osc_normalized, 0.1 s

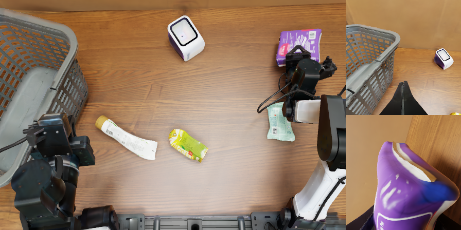R 506 -337 89, 91 -27 -33, -40 -29 -87, 47. L 209 270 343, 95 9 -31, 9 -100 0, 0. Camera 19 47 907, 34 2 -94, -1 -100 -3

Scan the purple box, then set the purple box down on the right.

[-0.035, -0.066, -0.034, 0.101, 0.055, -0.030, 0.18, 0.000, 0.000, 0.000, 0.000, 0.000, 0.000, 1.00]
